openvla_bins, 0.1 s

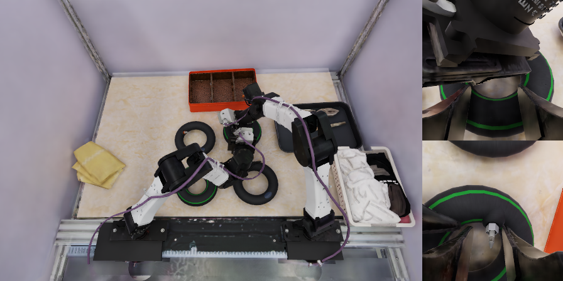R 100 -53 1083, -61 36 71, -26 -93 24, 35. L 125 -18 1053, 11 -82 56, 99 7 -8, 56. Camera 979, -4 -48 -88

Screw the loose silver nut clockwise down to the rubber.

128 128 128 128 128 128 102 128 128 128 128 128 128 167
